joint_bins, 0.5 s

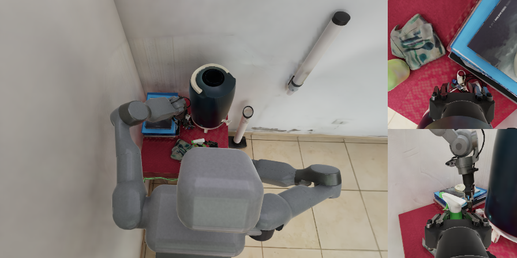R joints -3 28 -80 114 56 16 11, 419 4 179, 53 79 -31, 83 -56 0, 27. L joints -37 -77 117 -66 77 -34 -18, 586 97 78, 8 -13 -99, 80 60 -1, 55. Camera -43 2 1305, 44 3 -90, 5 -100 0

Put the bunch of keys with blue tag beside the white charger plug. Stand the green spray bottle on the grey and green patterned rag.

128 113 128 125 126 141 112 0 104 127 135 100 139 115 120 18
